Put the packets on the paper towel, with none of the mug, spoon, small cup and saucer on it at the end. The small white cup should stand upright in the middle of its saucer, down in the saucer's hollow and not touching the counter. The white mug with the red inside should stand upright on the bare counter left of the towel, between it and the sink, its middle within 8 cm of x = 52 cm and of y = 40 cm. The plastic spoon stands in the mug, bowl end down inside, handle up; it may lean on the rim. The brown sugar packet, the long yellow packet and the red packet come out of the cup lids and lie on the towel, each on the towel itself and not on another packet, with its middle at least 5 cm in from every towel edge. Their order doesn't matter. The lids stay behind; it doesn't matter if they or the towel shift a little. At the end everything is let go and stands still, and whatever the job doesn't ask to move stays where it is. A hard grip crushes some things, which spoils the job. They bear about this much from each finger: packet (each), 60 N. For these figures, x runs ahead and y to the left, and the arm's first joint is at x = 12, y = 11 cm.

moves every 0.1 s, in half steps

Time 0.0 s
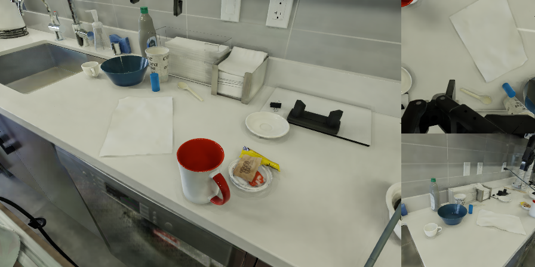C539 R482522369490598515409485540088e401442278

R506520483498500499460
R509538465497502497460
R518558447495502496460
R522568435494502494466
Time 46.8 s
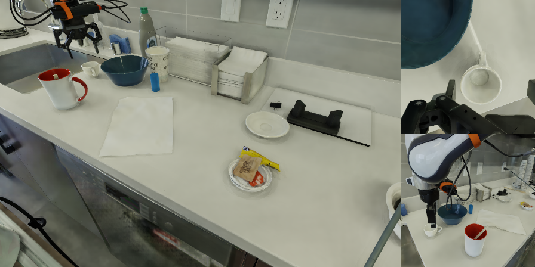C539 R396578461505600498418502442088e398467352

R497522535505496510500
R497522533505496510500
R497520528503496509500
R496518524501496509500
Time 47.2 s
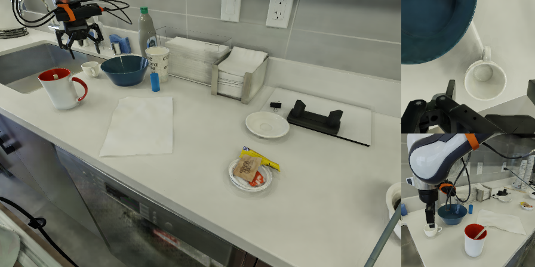C539 R396579464503600500418502443088e399468352

R496516520500494506500
R496516520500494506500
R496516518500494506500
R496516518500496506500
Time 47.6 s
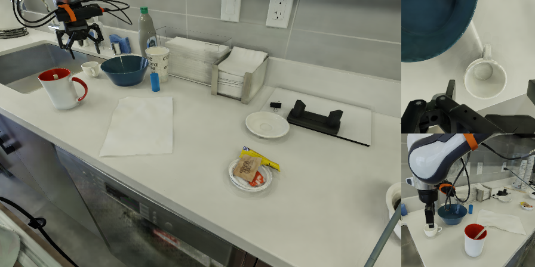C539 R395580464501600500419501442088e399469353

R499514515
R501510511
R500504506
hold
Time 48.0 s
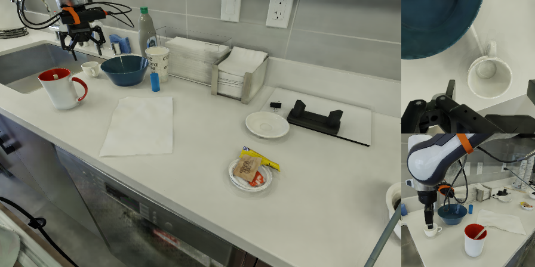C539 R396582466500600500419500441088e399471355

R498496499
R499496497
R499498496
R499498496
R499498496
R499498496
R499498496
R499498496
R499498496
R499498496
R499498496
R499498496
R501498496
R501498496
R501498496
R497514497498498499500
R494526498
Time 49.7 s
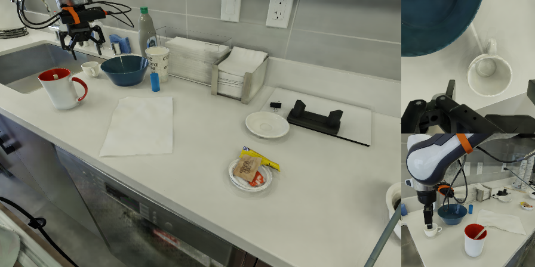C539 R395582466499600500419500441088e399471355

R494528498
R495534503
R496538505501496498500
R497538508
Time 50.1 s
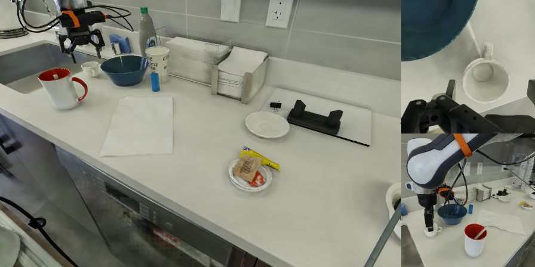C539 R394585465499600498420498440088e399472356

R499534510
R500532513
R502530513
R502530513
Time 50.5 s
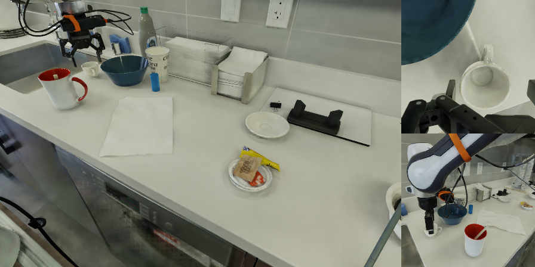C539 R394588465499600498420498440088e399473356

R502532513
R502526513
R502522513
R502516513
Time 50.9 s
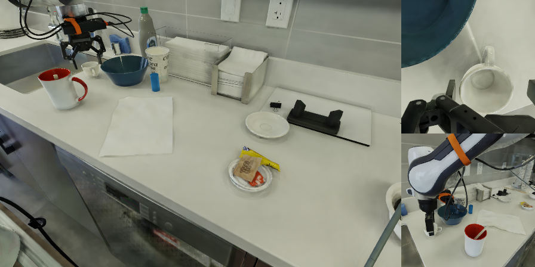C539 R394590464499600498420498440088e399474357

R501514515
R502512513504498499460
R502512513504498499460
R501512511504498499460
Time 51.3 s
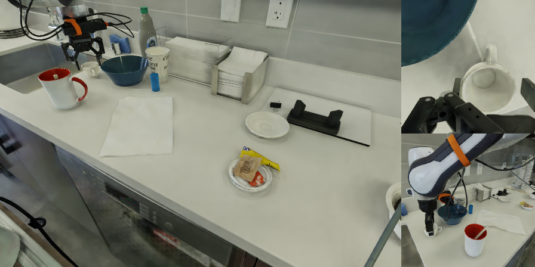C539 R394591465499600499420499440071e399474357

R501510509503498499460
R501506504501498498460
R501504503501498498460
R501504503501498498460
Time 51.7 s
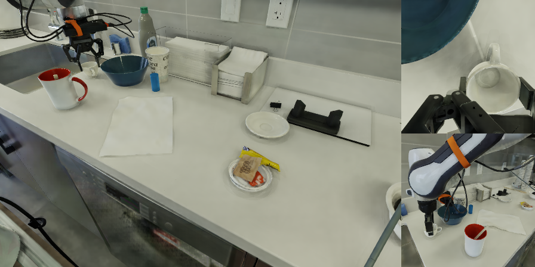C539 R394591466499600500420499440063e399475358

R501504503501500498460
R502504501
R502504501
R502504501
R502504501
R502504501
R502504501
R502504501
R502504501
R502504501
R502504501
R502504501
R502504501
R502480501
R502454501
R508422496
R514392490
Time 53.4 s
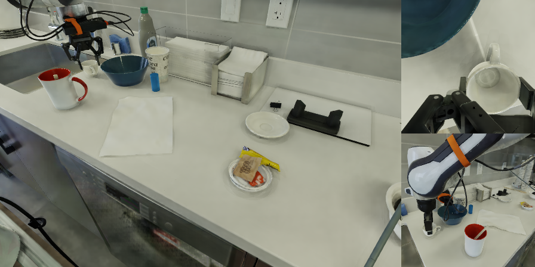C539 R394589467500600501421501439063e399474357

R530366472498506499490
R547350454496510501490
R569352432496514501490
R586362413495518503490
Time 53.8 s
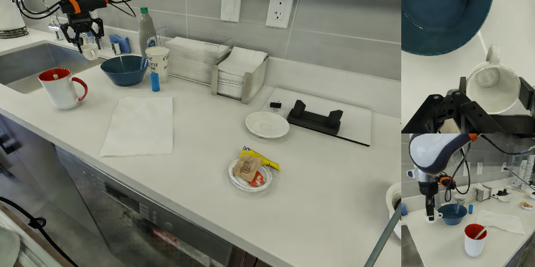C539 R401571466501600503419502442063e401467351

R565402420493514502490
R561432417493512502490
R556452420495512503490
R565460418495512503490
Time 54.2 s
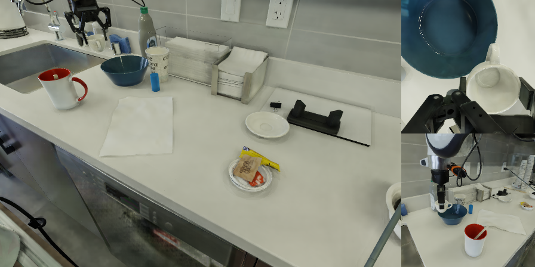C539 R412563459502600501415502447063e404460344

R550464432495510503490
R556468434497510503490
R559474431499508504490
R568480428499508504490
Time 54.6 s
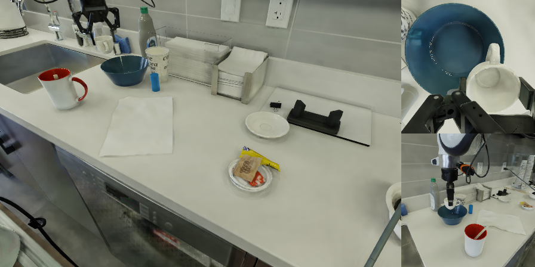C539 R422562452502600500412502452063e406457340

R554480440501506504490
R556480441501508504490
R556482441503508505490
R563486437503508505490
